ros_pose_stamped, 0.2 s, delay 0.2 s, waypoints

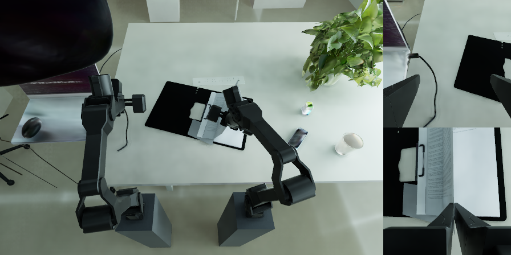R 318 -146 142, 49 6 -87, -30 -93 -23, 0. L 331 254 277, 77 1 -64, 1 -100 -1, 86. Camera -191 2 876, 55 0 -83, -1 -100 -1
right_pose: {position: {x: 0.3180, y: -0.1457, z: 0.1418}, orientation: {x: -0.952, y: 0.175, z: -0.242, w: 0.076}}
right_gripper: {position: 0.0000}
left_pose: {position: {x: 0.3314, y: 0.2545, z: 0.2769}, orientation: {x: -0.905, y: -0.002, z: -0.426, w: 0.006}}
left_gripper: {position: 0.0860}

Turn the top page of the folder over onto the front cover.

right_pose: {position: {x: 0.3242, y: -0.1298, z: 0.1538}, orientation: {x: -0.952, y: 0.174, z: -0.242, w: 0.067}}
right_gripper: {position: 0.0012}
left_pose: {position: {x: 0.3254, y: 0.2605, z: 0.2769}, orientation: {x: -0.905, y: 0.002, z: -0.425, w: 0.006}}
